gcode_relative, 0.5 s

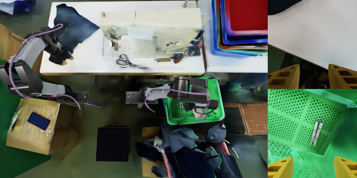R -45 -574 -71, -3 -14 -99, -40 91 -12, 46. L 228 244 84, -1 -11 -99, 57 -82 8, 33. Camera -122 -199 873, 20 2 -98, 1 -100 -2

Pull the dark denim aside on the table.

T1 G91 G1 X10.0 Y1.8 Z-65.6 A-0.1 B-2.1 C-7.8 S46.3
T2 G91 G1 X5.7 Y63.5 Z-9.2 A1.7 B0.5 C14.2 S32.4
